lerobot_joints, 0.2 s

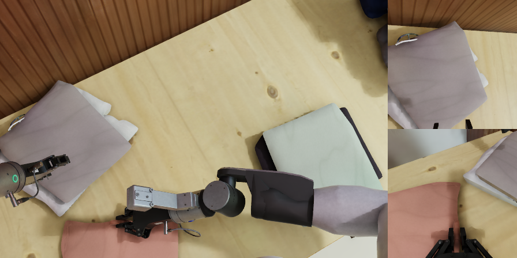R joints 13 31 -57 -98 28 21 12, 342 96 18, 32 79 -52, 89 -44 -11, 10. L joints -56 50 61 -90 -138 54 48, 485 163 132, 21 -42 -89, -9 -91 41, 45. Camera 109 41 1092, 31 -17 -94, -48 -88 0
{"right_j1.pos": 13.4, "right_j2.pos": 31.0, "right_j3.pos": -57.1, "right_j4.pos": -98.1, "right_j5.pos": 28.1, "right_j6.pos": 21.1, "right_j7.pos": 12.2, "right_grip.pos": 14, "left_j1.pos": -56.5, "left_j2.pos": 50.3, "left_j3.pos": 61.0, "left_j4.pos": -89.8, "left_j5.pos": -138.2, "left_j6.pos": 54.4, "left_j7.pos": 48.1, "left_grip.pos": 63}

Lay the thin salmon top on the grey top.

{"right_j1.pos": 11.8, "right_j2.pos": 32.8, "right_j3.pos": -55.9, "right_j4.pos": -100.5, "right_j5.pos": 29.0, "right_j6.pos": 21.8, "right_j7.pos": 10.2, "right_grip.pos": 0, "left_j1.pos": -55.3, "left_j2.pos": 50.6, "left_j3.pos": 61.1, "left_j4.pos": -91.5, "left_j5.pos": -137.0, "left_j6.pos": 54.6, "left_j7.pos": 46.6, "left_grip.pos": 65}
